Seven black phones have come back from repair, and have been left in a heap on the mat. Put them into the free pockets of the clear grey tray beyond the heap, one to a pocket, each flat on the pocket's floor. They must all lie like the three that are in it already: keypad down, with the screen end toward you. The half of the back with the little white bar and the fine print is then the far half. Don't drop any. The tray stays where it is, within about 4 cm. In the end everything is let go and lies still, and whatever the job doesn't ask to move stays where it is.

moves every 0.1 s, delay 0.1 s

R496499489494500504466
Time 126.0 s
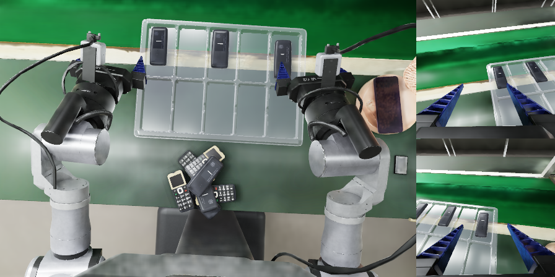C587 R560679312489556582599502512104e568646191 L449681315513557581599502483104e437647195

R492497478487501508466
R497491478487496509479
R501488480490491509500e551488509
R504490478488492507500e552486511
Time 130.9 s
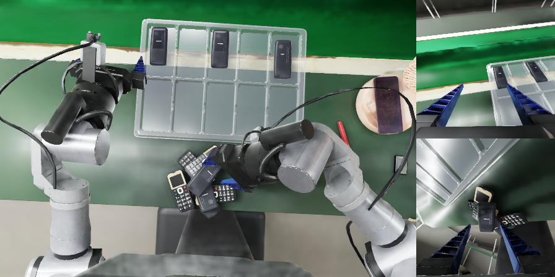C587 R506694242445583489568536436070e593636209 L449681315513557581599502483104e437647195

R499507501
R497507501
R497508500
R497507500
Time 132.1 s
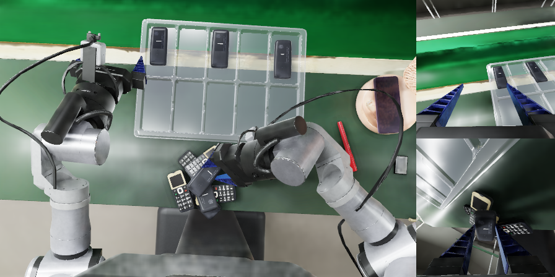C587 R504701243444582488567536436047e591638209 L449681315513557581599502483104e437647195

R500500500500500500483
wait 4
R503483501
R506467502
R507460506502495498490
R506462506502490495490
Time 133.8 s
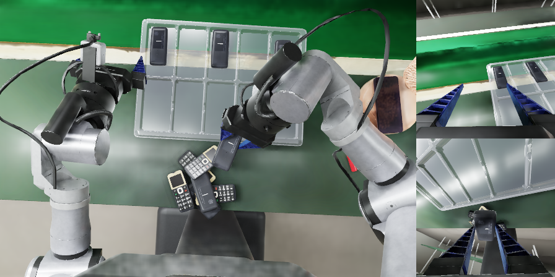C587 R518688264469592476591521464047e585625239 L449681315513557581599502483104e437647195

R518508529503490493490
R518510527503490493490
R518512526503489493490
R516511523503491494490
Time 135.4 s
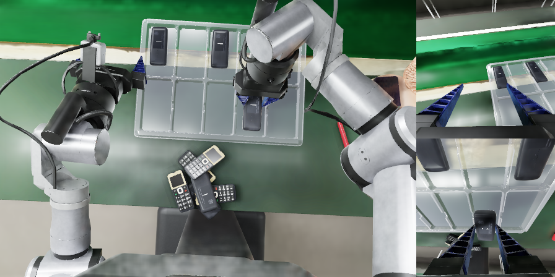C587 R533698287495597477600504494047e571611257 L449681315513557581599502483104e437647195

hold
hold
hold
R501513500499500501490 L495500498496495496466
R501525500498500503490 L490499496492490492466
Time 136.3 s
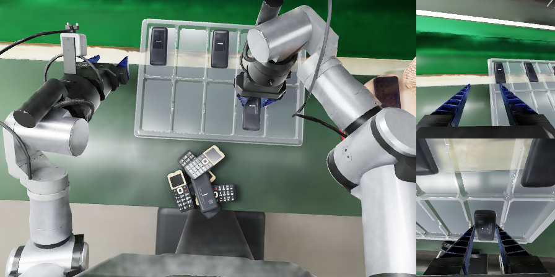C587 R533706288492597476600507495047e566614256 L445680312517569570598484493071e428645202

R501505499 L487494491485494490500
R500503499 L487494491485493492500e482491524
R500501499500500500514 L491496489485492493500e484491521
R500500499500500500509 L492496488485491494500
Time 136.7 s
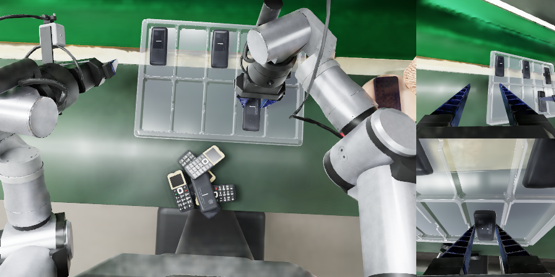C587 R533708288492597476600507495049e565614256 L439678307521582553595470509071e422642212

R500501499500500500506 L496497486486490495500
L497497486487488496500
L499499485487487498500e490493512
L502499485487486498500e488491510
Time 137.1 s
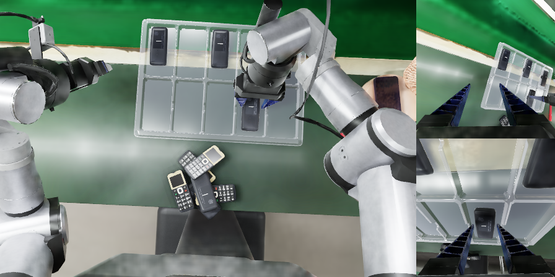C587 R533708287492597476600506494055e565614256 L438677302519590540590468529071e420640218

L504501483488487499500
L506501484489486499500
L508501484490485500500e491493506
L509501484491485501500e476485505
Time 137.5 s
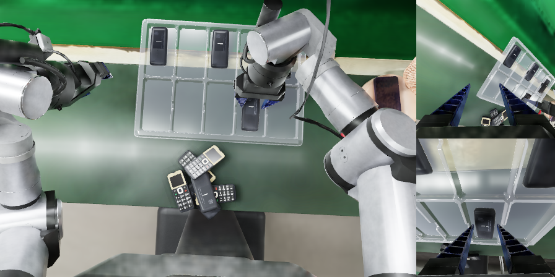C587 R533708287492597476600506494055e565614256 L439678295513595527581474553071e418638222

L508502484491485502500
L511502484492485501500
L512503484492485501500
L512503483492485502500e484483511
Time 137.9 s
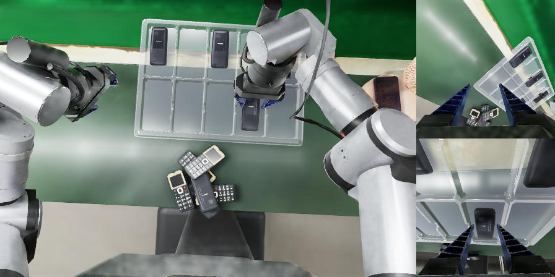C587 R533708287492597476600506495055e565614256 L444679287506599515563484576071e410632225

L513503483492484502500e486484512
L514503484493484502500
L515503484494484501500
L516503483494484501500
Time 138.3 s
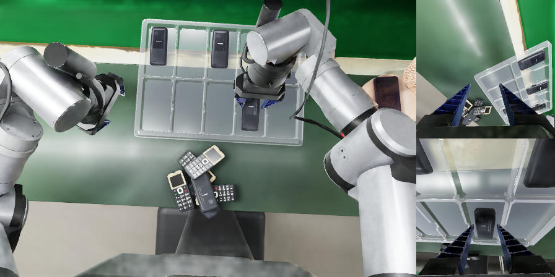C587 R533708287492597476600506495055e565614256 L448681280501600506544494589071e407627229

L517503483494484502500e497489513
L518503483494484502500e499490515
L519504484494484501500
L521504483494483501500
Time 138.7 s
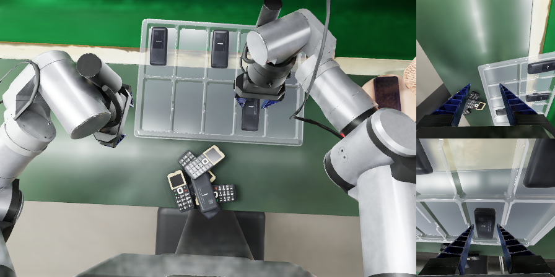C587 R533708287492597476600506495055e565614256 L455682273499600497520503598071e407625234

L524504482494483501500e507498512
L524504482495483501500e507498512
L526504483495483501500
L529504482495484501500
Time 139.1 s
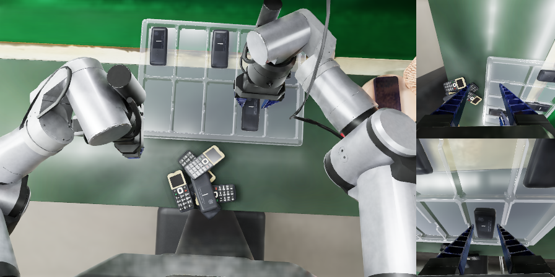C587 R533708287492597476600506495055e565614256 L464684265499599489493511599071e411625237

L530504482495483501500e515505509
L530504482495483501500e515504508
L520502489497491500500
L521502490498491500500
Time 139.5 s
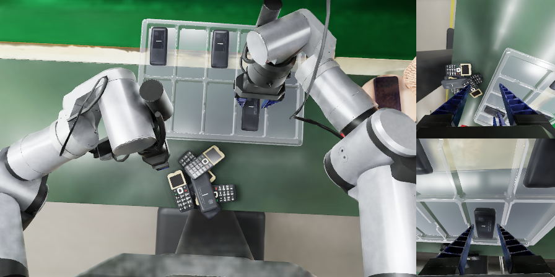C587 R533708287492597476600506495055e565614256 L476685258501598482470518594071e417628240

L528503488497486500500e513502508
L524503488497490500500e508497511
L521502492498491501500
L524502491498490501500
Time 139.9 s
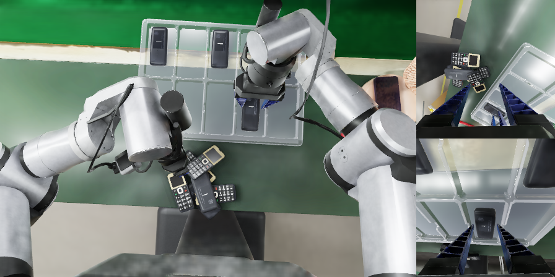C587 R533708287492597476600506495055e565614256 L485686253504598479455521587071e422628242

L524502491498491500500
L516502494499493500500e504493511
L513502495498494499500e499488513
L510501499499495499500
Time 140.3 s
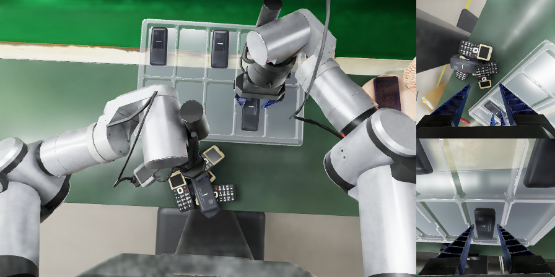C587 R533708287492597476600506495055e565614256 L494687250507597476444523580071e426629244

L510501498498495499500
L510500498498496499500e500492509
L508500498499496498500e497488511
L505501501500497499500
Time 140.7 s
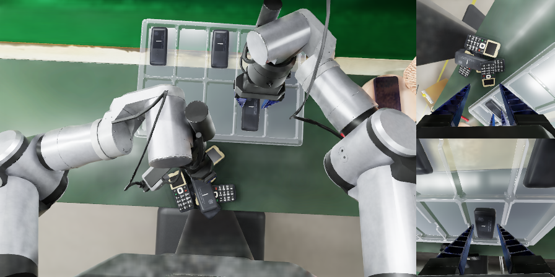C587 R533708287492597476600506495055e565614256 L498687248511596474439527575071e427627246

Re499496503 L506501498499497499500
Re499496503 L508500499499497499500
R502499503 L506500499e499491508
R500499501 L503500499e497491508
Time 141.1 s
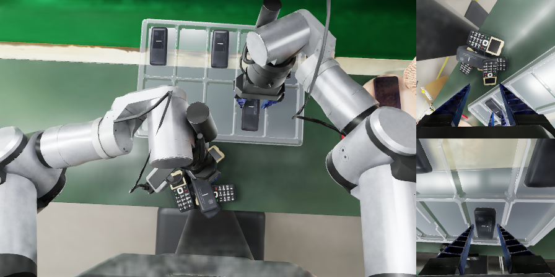C587 R533708287493597476600506495055e565614256 L500687248513596474437528572071e426626248

L499500502
hold
hold
hold
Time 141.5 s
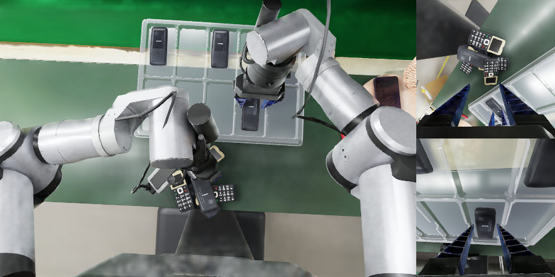C587 R533708287492597476600506495055e565614257 L501687248513596474437528572071e426624250

hold
R501486500 L502514504499498499500
R502471500 L505528509498497498500
R506467501500499500512 L505533508497497498500
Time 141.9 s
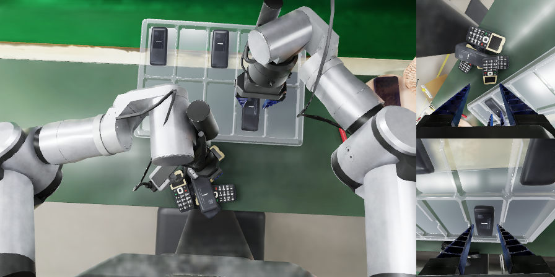C587 R534705287493597476600506494055e568612257 L502691250515595474436529571071e427624249

R508472501500499501512 L505528507497498499500
R509478500500500501508 L503522505
R509484499 L502515500
R509488499 L500510496
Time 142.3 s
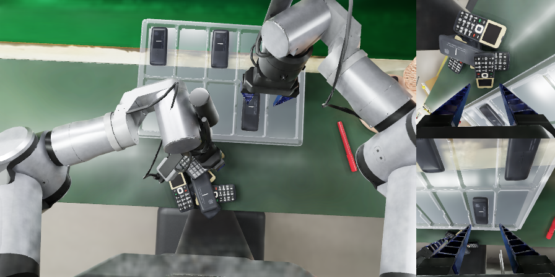C587 R537694288492597476600506494067e576608257 L503701252516594472435532569071e429627247

R508491499 L500508495
R506493498 L500507496
R505495498 L501505496
R505495498 L501504497
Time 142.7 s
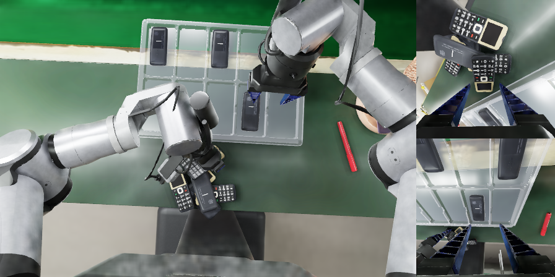C587 R541691287492597476600506494068e579607257 L503704251516594471435532569071e429628246

R505495499 L500505497
R505495499 L500505497
R504496499e505492502 L500504497
R502498498e503493502 L501503498500500499460
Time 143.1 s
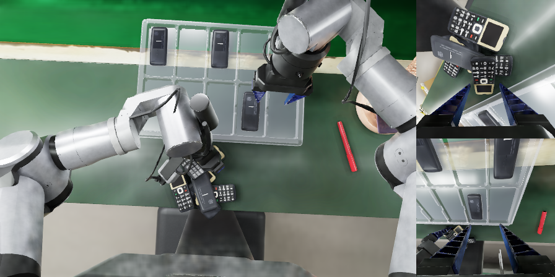C587 R543689287492597476600507494068e582606256 L503705251516594471435532569071e429629246

L500502498500500499460
L500501498500500500473
L499500499500500500484
L500500499500500500484
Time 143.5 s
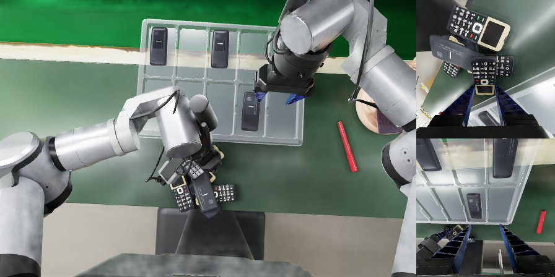C587 R543688287492597476600507494068e583604257 L504705250517594472435532569047e429629246

L500500499500500500484
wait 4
R495498500501501503500 L500486502
R491495499501502507500 L500471505
R492496499501502507500 L501472509
R492496499501502507500 L501472510502501499490
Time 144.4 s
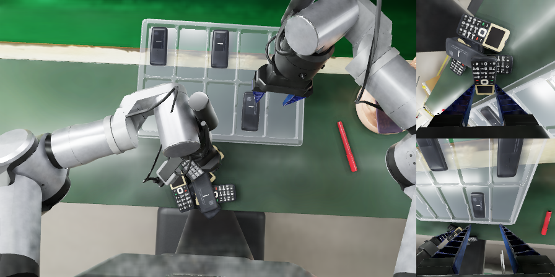C587 R541687287486596477599512492068e585604256 L503699251517594471435533568047e428627247

R488494498502502509500 L499468509503502498490
R487493498502503511500 L498473518508507494490
R487493498502503511500 L495484523511512492490
R489494499502503511500 L495489526512513491490
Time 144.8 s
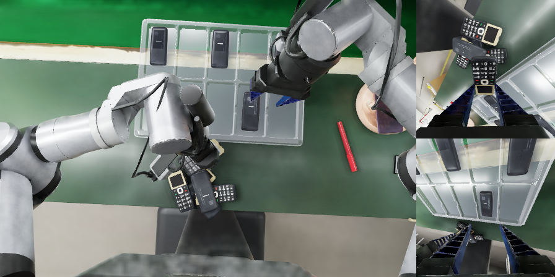C587 R536685286473594481596525489068e590605252 L502689255520595476442531575047e425623249

R488493499502503511500 L496489526512512491490
R489494499502504510500 L497490526512511490490
R489493500502503510500 L498491526512511490490e484498491
R490493500502503510500 L498491527513511491490e486499491
